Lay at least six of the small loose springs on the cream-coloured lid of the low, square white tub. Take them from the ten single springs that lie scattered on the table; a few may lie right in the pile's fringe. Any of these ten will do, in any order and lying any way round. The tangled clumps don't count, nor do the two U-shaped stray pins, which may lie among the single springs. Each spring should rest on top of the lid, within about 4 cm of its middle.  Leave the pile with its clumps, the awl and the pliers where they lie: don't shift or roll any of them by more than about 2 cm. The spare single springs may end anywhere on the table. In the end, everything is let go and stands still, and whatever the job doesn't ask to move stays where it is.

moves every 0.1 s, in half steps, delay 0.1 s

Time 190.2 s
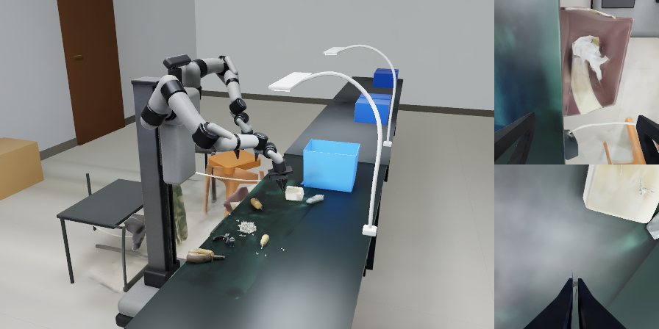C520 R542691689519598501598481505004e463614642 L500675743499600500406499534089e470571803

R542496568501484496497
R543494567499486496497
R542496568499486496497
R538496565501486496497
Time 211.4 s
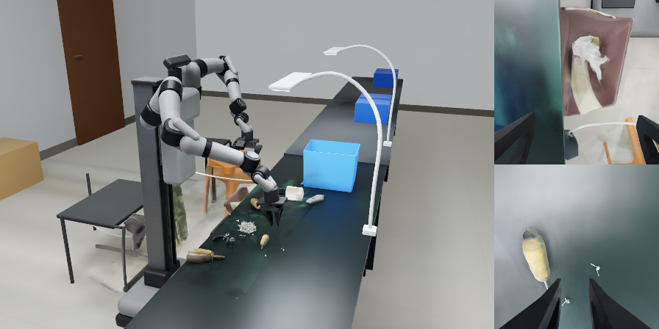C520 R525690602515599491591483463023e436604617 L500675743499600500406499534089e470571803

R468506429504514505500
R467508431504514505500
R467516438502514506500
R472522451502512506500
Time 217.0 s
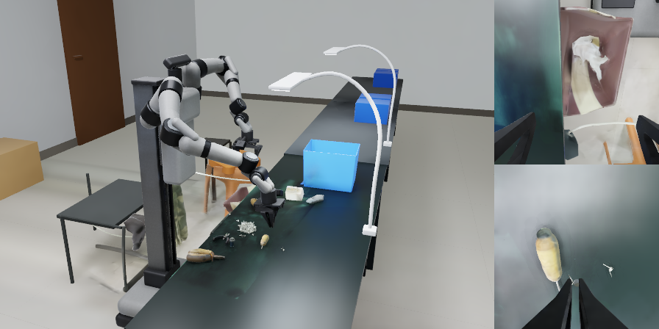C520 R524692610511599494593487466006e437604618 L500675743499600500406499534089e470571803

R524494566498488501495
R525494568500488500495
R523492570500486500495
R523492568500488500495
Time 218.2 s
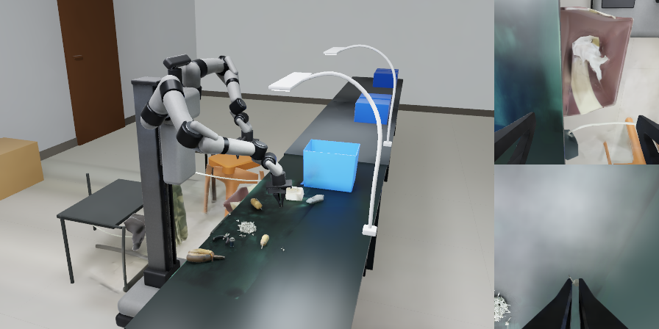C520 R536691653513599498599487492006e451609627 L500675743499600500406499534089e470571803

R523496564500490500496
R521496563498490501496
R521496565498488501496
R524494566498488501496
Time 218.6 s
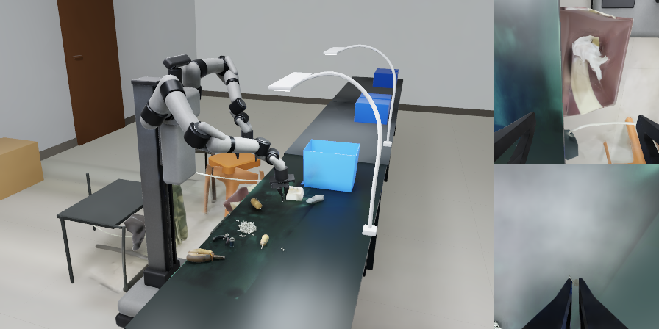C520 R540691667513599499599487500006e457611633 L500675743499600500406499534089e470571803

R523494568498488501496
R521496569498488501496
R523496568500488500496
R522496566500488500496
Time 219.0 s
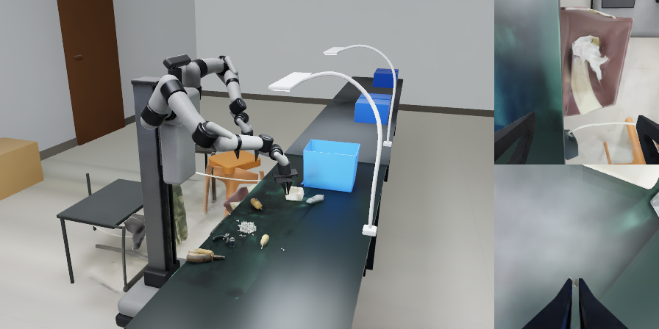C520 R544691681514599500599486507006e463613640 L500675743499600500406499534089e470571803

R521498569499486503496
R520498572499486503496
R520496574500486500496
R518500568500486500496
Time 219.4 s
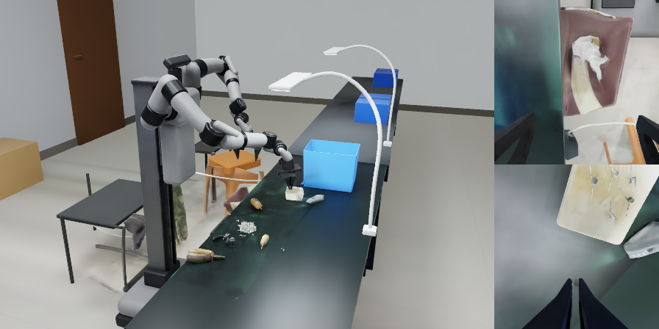C520 R549690694514599501598486516005e468614649 L500675743499600500406499534089e470571803

R512504555499488503496
R509504542499492503496
R506510530499492503496
R503518520501492502496
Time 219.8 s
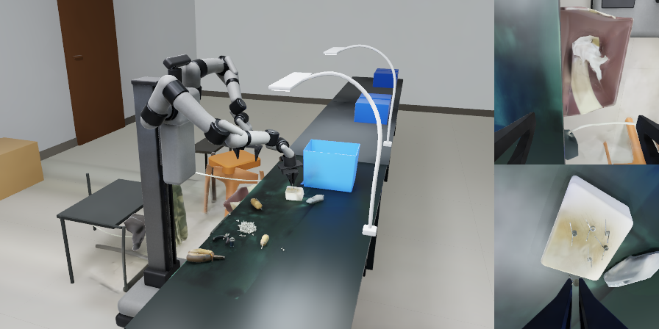C520 R551691704514599502596486522005e472615656 L500675743499600500406499534089e470571803

R503518514
R503514509498496501496
R505510507
R504508505
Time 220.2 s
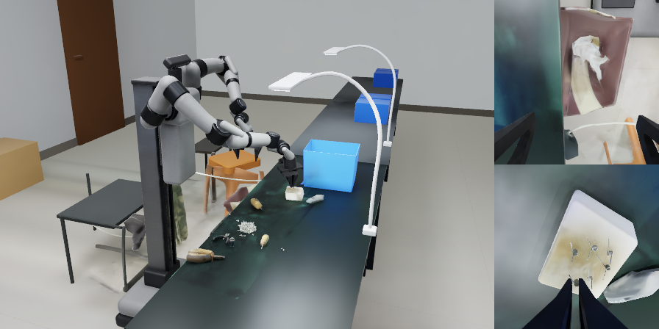C520 R551694706513599502596487525005e472616659 L500675743499600500406499534089e470571803

R504510499
R503512497
R504510499
R503510501
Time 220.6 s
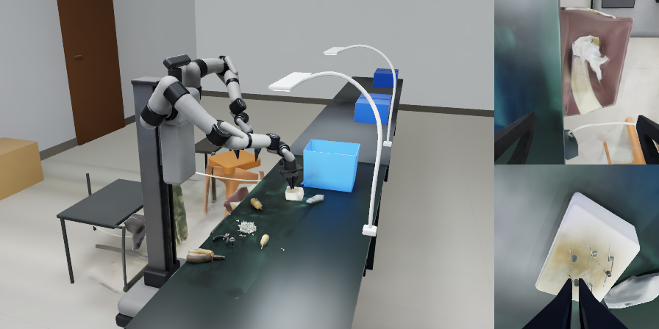C520 R551697706512599502596487525005e472617660 L500675743499600500406499534089e470571803

R502506499
hold
R504500499
R504500499
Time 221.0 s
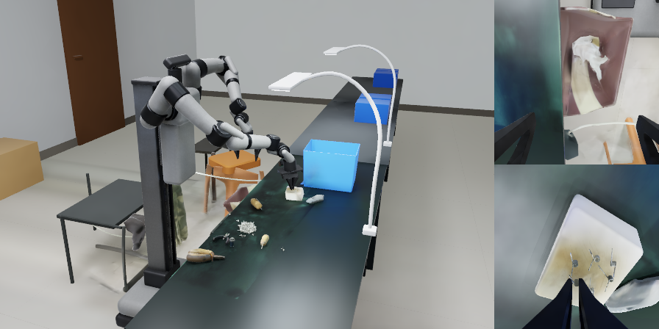C520 R551697706512599502596487525005e472618660 L500675743499600500406499534089e470571803

R504500499
hold
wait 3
R499500498500500500514
R500500500500500500510
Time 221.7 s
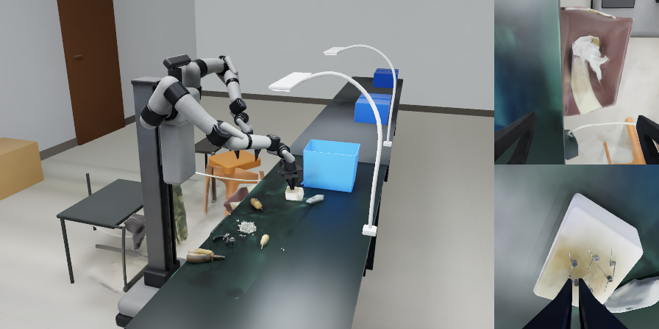C520 R551698706513599502596487526007e473618660 L500675743499600500406499534089e470571803

R500498500500500500507
hold
hold
hold
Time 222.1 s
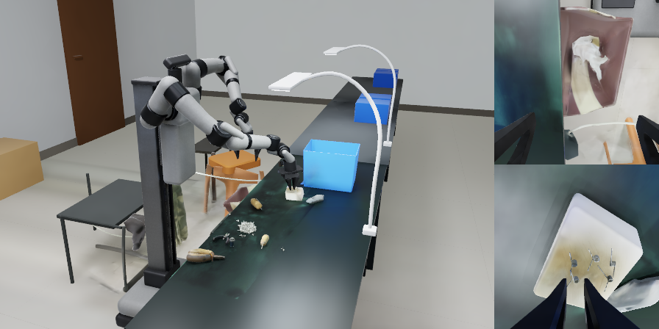C520 R551698706513599502596487526014e473617660 L500675743499600500406499534089e470571803

R499480498
R499460498
R502438499
R499434492
R499432492501504502540
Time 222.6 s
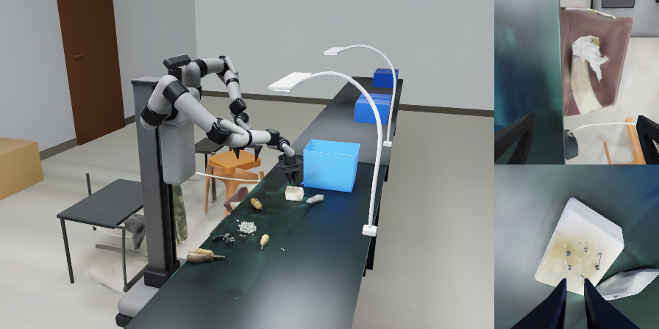C520 R552687708514599502595486528014e473613658 L500675743499600500406499534089e470571803

R499432492501504502540
R497460492499502503531
R497486492499502503512
R494502496501502502505
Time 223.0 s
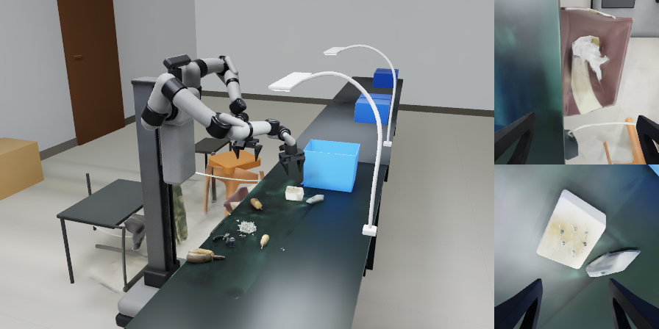C520 R553678707515599502595485527059e473609656 L500675743499600500406499534089e470571803

R494502496
R495502498
R493504498
R496502499
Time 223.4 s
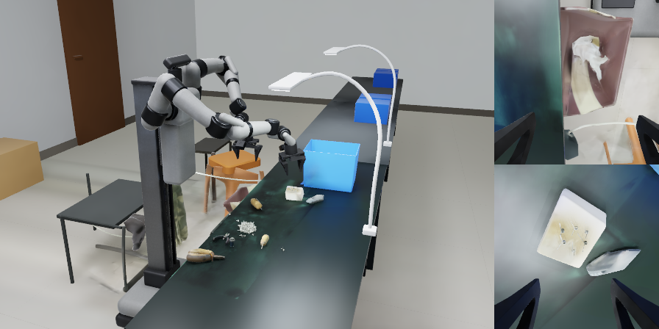C520 R552678707515599502595485527060e473609655 L500675743499600500406499534089e470571803

R497502499
hold
hold
hold
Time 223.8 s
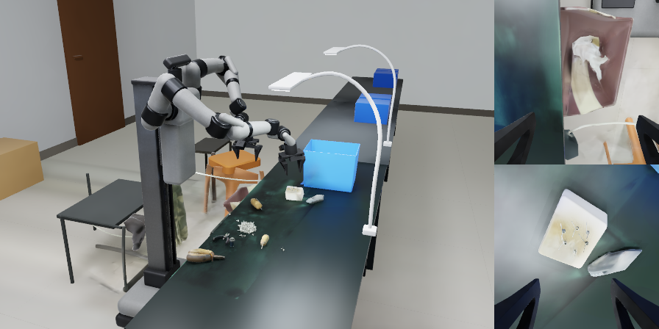C520 R552678707514599502595486526060e473609655 L500675743499600500406499534089e470571803

hold
hold
hold
hold
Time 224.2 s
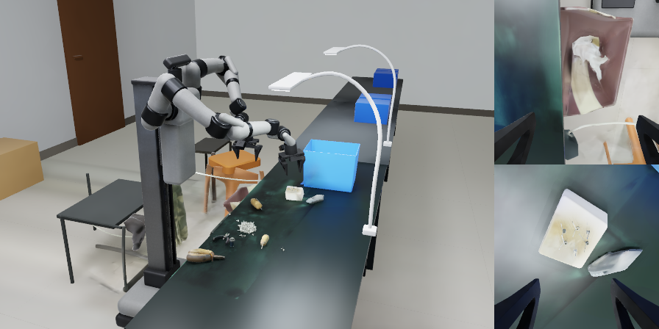C520 R552678706514599502595486526060e473609655 L500675743499600500406499534089e470571803

hold
hold
hold
hold
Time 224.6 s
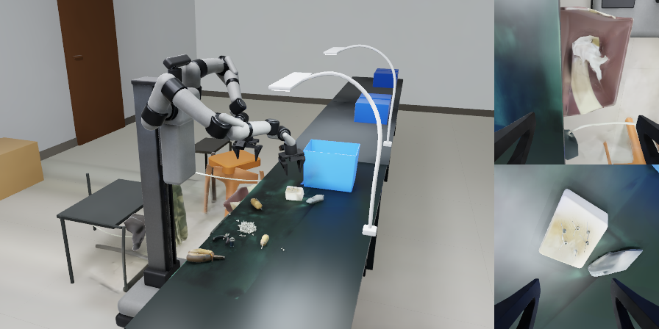C520 R552678706514599502595486526060e473609655 L500675743499600500406499534089e470571803

done
